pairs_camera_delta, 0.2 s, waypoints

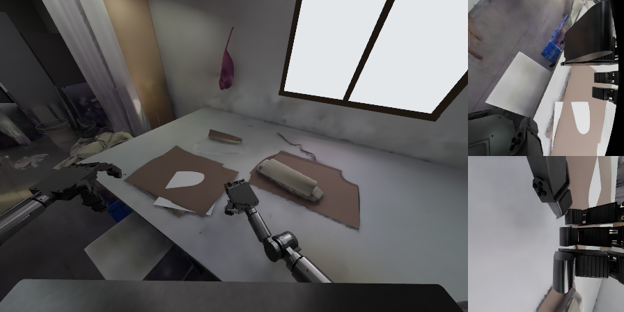R -13 211 734, -29 55 79, -9 80 -59, 0, tips -61 -87 115, -60 -96 120, -32 -95 97, -6 -90 64. L -477 137 555, 16 77 62, -40 -52 75, 123, tips -61 49 146, -92 188 127, -70 213 122, -11 105 33. Base. Camera 669, 1 -79 -61

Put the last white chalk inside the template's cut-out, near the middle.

R: position x=+0 y=+0 z=+0 thumb thumb_x=+0 thumb_y=+0 thumb_z=+0 index index_x=+0 index_y=-1 index_z=+1 middle middle_x=+0 middle_y=+0 middle_z=-1 ring ring_x=+0 ring_y=+0 ring_z=+0 | L: grip=+1 thumb thumb_x=+0 thumb_y=+1 thumb_z=+0 index index_x=-1 index_y=+1 index_z=+0 middle middle_x=+0 middle_y=+0 middle_z=+0 ring ring_x=+0 ring_y=+0 ring_z=+1 | base forward=+8 left=+5 turn_left=+0.8
